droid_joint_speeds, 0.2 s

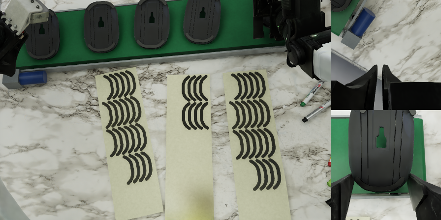R joints 18 118 82 2 11 7, 540 -160 90, 83 7 -55, 9 -100 0, 79. L joints 15 117 116 -83 14 59, 384 403 160, 16 -18 -97, -72 -70 1, 9. Camera 4 0 852, 38 10 -92, 4 -99 -9

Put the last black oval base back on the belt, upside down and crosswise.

[0.00, 0.05, -0.05, 0.10, 0.00, 0.00, 0.28, 0.00, 0.00, 0.00, 0.00, 0.00, 0.00, 0.89]
